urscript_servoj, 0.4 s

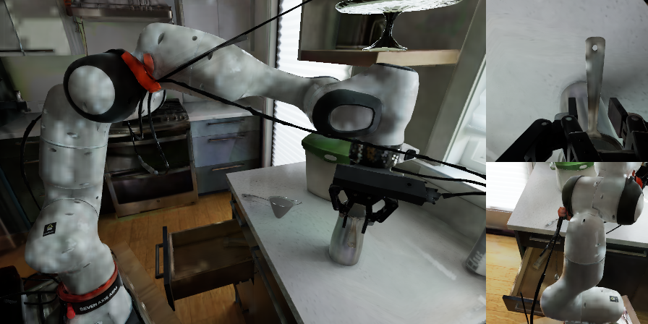R joints -20 18 -26 -91 9 107 -67, 486 -431 168, -1 0 -100, -33 94 0, 38. Camera 2 -576 546, 61 66 -44, 73 -68 -1
servoj([-0.3430, 0.3183, -0.4536, -1.5829, 0.1622, 1.8714, -1.1727])
rq_move(146)

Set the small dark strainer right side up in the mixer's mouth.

servoj([-0.3428, 0.3050, -0.4492, -1.5918, 0.1602, 1.8709, -1.1711])
rq_move(149)
